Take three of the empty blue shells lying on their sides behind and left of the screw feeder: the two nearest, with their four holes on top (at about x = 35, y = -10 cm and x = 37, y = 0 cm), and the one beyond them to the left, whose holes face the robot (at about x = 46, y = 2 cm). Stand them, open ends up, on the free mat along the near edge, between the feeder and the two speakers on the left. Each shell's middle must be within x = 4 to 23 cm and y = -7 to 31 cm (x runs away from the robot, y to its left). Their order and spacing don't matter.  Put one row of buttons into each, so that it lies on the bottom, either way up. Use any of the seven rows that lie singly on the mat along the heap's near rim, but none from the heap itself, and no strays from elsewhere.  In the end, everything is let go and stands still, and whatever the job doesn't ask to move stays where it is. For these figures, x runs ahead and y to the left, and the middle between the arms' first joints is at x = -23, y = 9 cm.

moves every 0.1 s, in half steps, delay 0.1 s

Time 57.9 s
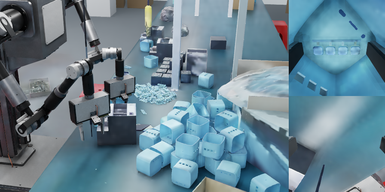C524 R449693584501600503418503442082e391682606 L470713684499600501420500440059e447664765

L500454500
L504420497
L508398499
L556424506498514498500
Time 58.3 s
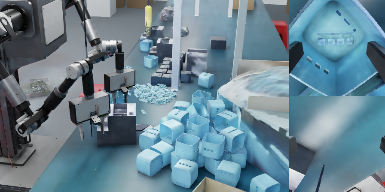C524 R449693584501600503418503442082e391682606 L470702685499600502420500440059e450661763

L600458514498526498500
L616486523502526498500
L614498522500524498500
L583524519500518500500
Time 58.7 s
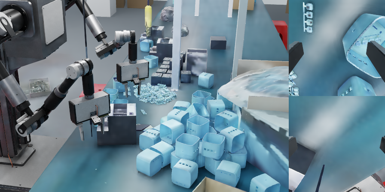C524 R449693584501600503418503442082e391682606 L489694687499600500410499456059e460652764

L556544514502510500500
L525546505
L507536503
L500518502
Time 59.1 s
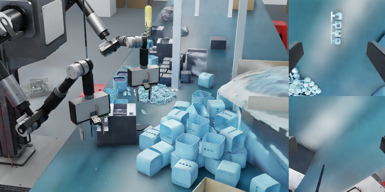C524 R449693584501600503418503442082e391682606 L499701689499600500408500461059e463649766

L500506502
hold
hold
L500518498500502500495
L501536496500504500495
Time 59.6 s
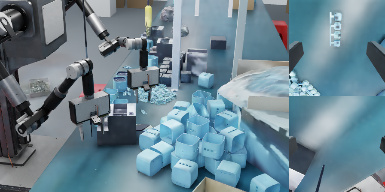C524 R449693584501600503418503442082e391682606 L499703689499600500408500462058e463650767

L500550498500504500492
L500556498500504500492
L500548500500502500492
L500534500500502500492
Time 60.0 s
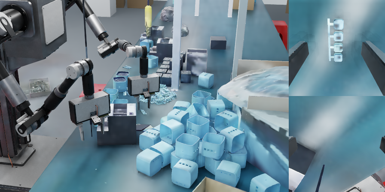C524 R449693584501600503418503442082e391682606 L499713688500600500407500464048e461652767

L500522500500500500492
L500514502500500500492e486512492
L500508500500500500493e489510494
L498504498
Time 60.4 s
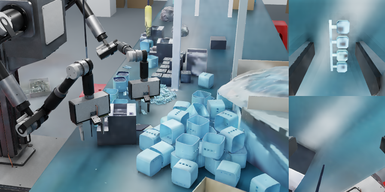C524 R449693584501600503418503442082e391682606 L500717689501600500406501465037e460654767

hold
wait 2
L498500500500500500495
L498502500500500502495
L498502500500500502492
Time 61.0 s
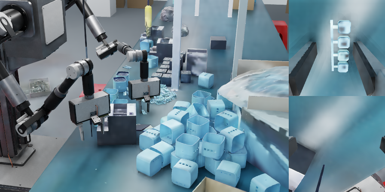C524 R449693584501600503418503442082e391682606 L500717689501600500406500465033e459654767

L500500500500500500492
L498502500500500500492
L498502500500500500492
L498502500500500500492
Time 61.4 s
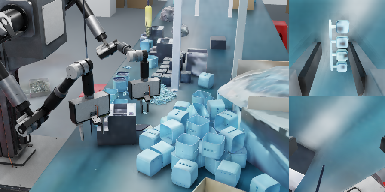C524 R449693584501600503418503442082e391682606 L500717689501600500406501465023e459654767

L498502500500500500492
L498500500500500500492
L498502498500500502493
L498502500500500502493
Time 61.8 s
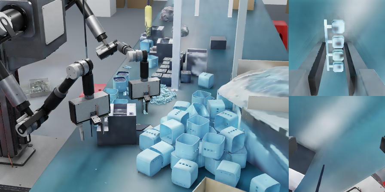C524 R449693584501600503418503442082e391682606 L500717689501600500406501465015e459654767

L498500500500500500495
L500502500500500500495
L500480500500500500506
L500458500
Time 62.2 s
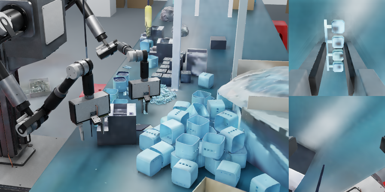C524 R449693584501600503418503442082e391682606 L500717689500600500406500465015e460653767

L500430498
L500408498
L467410496500494498500
L435420498500488498500
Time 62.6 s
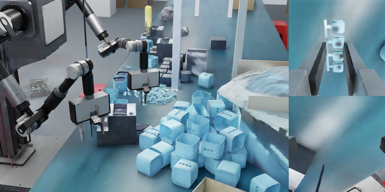C524 R449693584501600503418503442082e391682606 L498703689499600501407500464015e461651766

L406456495498488500500
L389486496498486500500
L382502498500484500500
L381502496498484500500
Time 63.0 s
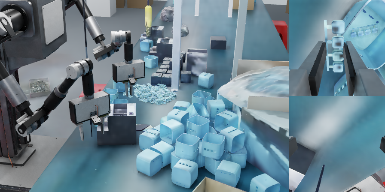C524 R449693584501600503418503442082e391682606 L478694689500600501412500453015e454657764

L389502496498486500500
L398502497500488502500
L416500497500490502500
L430500497498492500500
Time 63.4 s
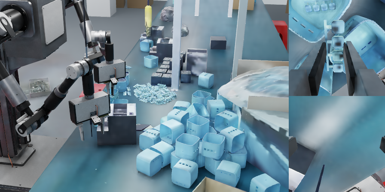C524 R449693584501600503418503442082e391682606 L456695688499600501417500444015e443666762

L449500499500494500500
L464500501500496500500
L484500499
L496500499
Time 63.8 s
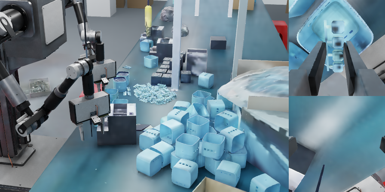C524 R449693584501600503418503442082e391682606 L447695688499600501420500441015e438669760

hold
hold
L502518500
L504536499
L503556504
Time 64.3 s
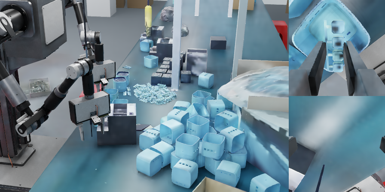C524 R449693584501600503418503442082e391682606 L446696687500600500420499441015e437670761

L503568504
L501564504e469526518
L500556502e463524511
L496542501
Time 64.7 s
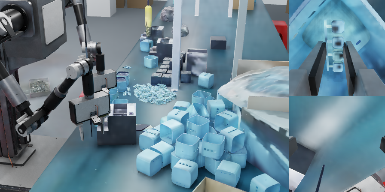C524 R449693584501600503418503442082e391682606 L447709688500600500419500441015e434674766

L498530502
L500520502
L500514502e473512497
L500506500e474510493
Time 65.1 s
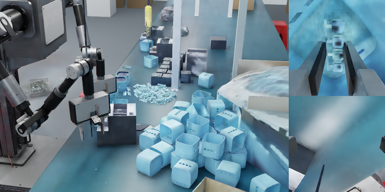C524 R449693584501600503418503442082e391682606 L447715688500600500419500441015e431676767

L496502499
hold
hold
L500500500500498500515
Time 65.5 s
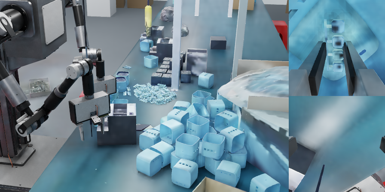C524 R449693584501600503418503442082e391682606 L447716688499600500419500441015e428677766

L500500500500498500515
L500500500500500500506
hold
hold
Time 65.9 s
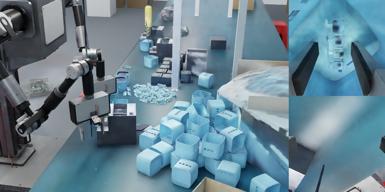C524 R449693584501600503418503442082e391682606 L447716688500600500420500440030e428677766

hold
L500476500
L500450500
L501416496
L502394498
L542400505
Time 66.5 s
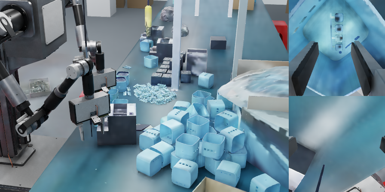C524 R449693584501600503418503442082e391682606 L447704689499600502420500440030e430674762

L579416512
L607436519
L618448523
L617454525e591444528
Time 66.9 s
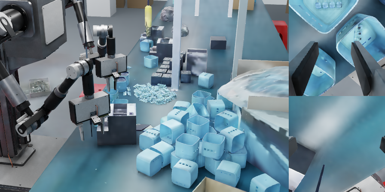C524 R449693584501600503418503442082e391682606 L463687691499600500419499441030e441665758

L612458524e594438535
L598464523
L581468518
L555478512e549458525
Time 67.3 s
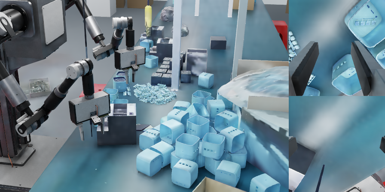C524 R449693584501600503418503442082e391682606 L484679696499600500420500440030e456655763

L540484509e546462528
L524492510
L509498502
hold
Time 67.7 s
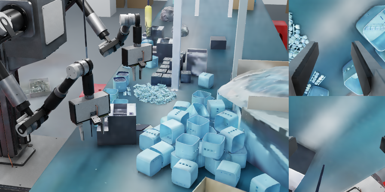C524 R449693584501600503418503442082e391682606 L491677697500600500420500440030e463649766

hold
hold
hold
hold
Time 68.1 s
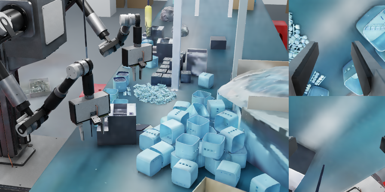C524 R449693584501600503418503442082e391682606 L491677697500600500420500440030e463649766

hold
hold
hold
hold
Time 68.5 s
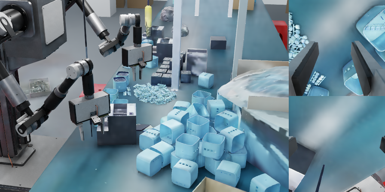C524 R449693584501600503418503442082e391682606 L491677697500600500420500440030e463649766

hold
hold
hold
hold
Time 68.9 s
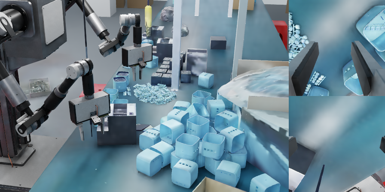C524 R449693584501600503418503442082e391682606 L491677697500600500420500440030e463649766

done
